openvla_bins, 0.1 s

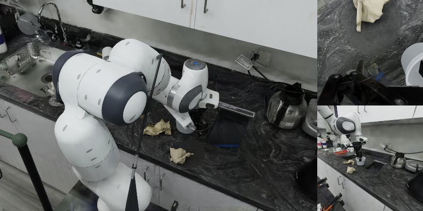R 141 93 1185, 6 66 75, -53 -61 58, 88. Camera 986, 0 -73 -68

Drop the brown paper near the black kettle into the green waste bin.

118 125 134 126 130 132 254
